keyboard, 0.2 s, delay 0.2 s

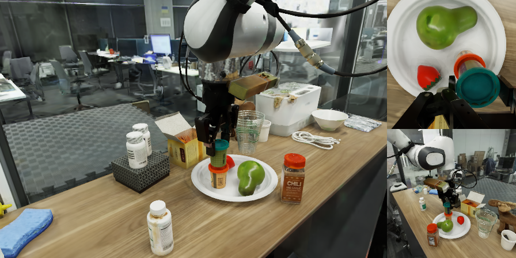R 49 270 547, -1 100 0, -65 0 -76, 51. Camera 376, -1 37 93, 100 4 0

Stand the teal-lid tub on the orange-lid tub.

> f2 z17
